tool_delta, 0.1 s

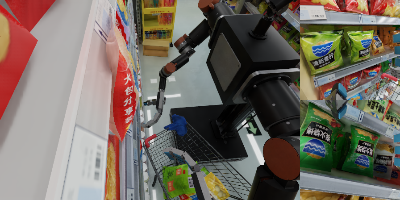R -39 983 594, -97 21 11, 16 24 96, 141, tips -101 -34 150, -163 -199 128, -135 -220 124, -106 -237 122. L 89 720 68, -92 38 -9, -23 -33 92, 144, tips -105 35 147, -157 205 127, -127 221 126, -95 234 127. Camera 583, 0 83 57, 100 0 0

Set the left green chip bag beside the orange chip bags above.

R514471486505504502501t500500500i499499499m500500500r500501500 Lr500500500
